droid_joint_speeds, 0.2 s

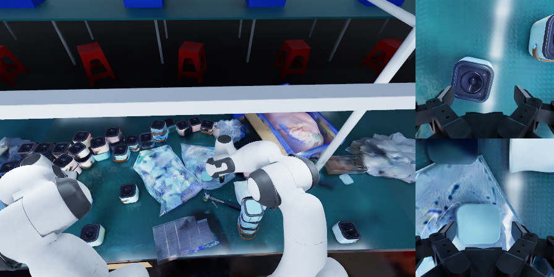R joints 13 36 5 -111 -5 146 66, 581 -108 25, -2 0 -100, -100 1 2, 80. L joints 21 12 18 -129 -6 141 81, 415 642 140, 0 0 -100, -99 -14 0, 85. Camera -61 11 1114, 65 -4 -76, -5 -100 1

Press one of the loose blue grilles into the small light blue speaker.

[0.00, 0.00, 0.00, 0.01, 0.00, -0.01, 0.00, 0.06, 0.00, 0.00, 0.00, 0.00, 0.00, 0.00, 0.00, 0.00]
